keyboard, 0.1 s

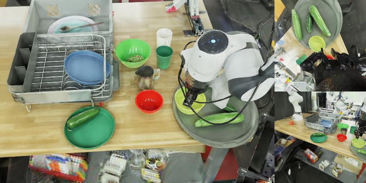R 188 798 639, 2 97 26, -47 24 -85, 38. Camera 941, 0 76 64, 100 0 0

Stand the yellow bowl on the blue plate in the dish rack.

> f6 w1 x1
